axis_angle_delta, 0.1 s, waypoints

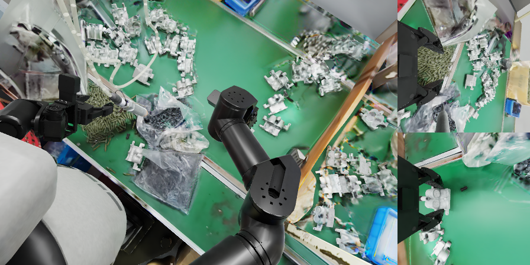R 475 -212 36, -1 -23 -97, 100 -6 1, 66. L 249 288 112, 53 26 -81, 36 -93 -6, 81. Camera 245 -175 915, 16 12 -98, 61 -80 0

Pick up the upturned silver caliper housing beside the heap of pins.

right position: 0.7 -0.3 -1.4; rotation: -0.06 -0.68 -0.74 0.8; gripper: 2.4
left position: 3.3 1.5 -0.1; rotation: 0.12 0.91 -0.40 2.5; gripper: 8.2
